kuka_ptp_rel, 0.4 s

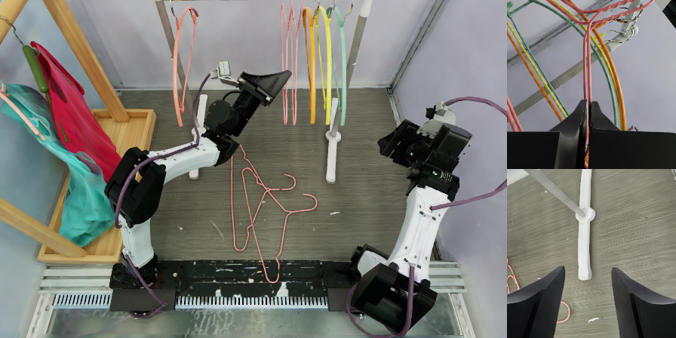R joints -31 55 55 -31 -28 7, 291 -377 258, 88 2 -47, -16 -93 -34, 49. L joints -41 109 76 61 -1 -68, 412 -89 395, 68 -57 46, -56 0 83, 3. Camera -169 -21 941, 49 1 -87, 0 -100 -1

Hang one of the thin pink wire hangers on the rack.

R: GRIP(49.8)
L: PTP_REL {A1 0.04, A2 0.04, A3 -0.01, A4 0.17, A5 0.03, A6 -0.12}
L: GRIP(32.1)
